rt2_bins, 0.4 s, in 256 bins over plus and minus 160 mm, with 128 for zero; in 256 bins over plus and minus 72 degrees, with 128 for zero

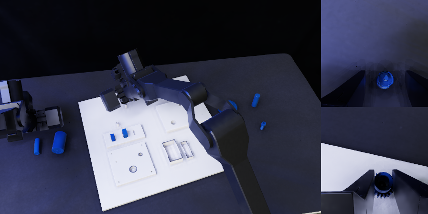R 559 16 44, 64 31 -70, 43 -90 0, 12. L 492 299 18, 61 6 -79, 10 -99 0, 34. Camera -109 -10 734, 65 -8 -76, -14 -99 -1

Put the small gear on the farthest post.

0 128 128 125 128 128 128 255 128 128 127 128 128 127 152
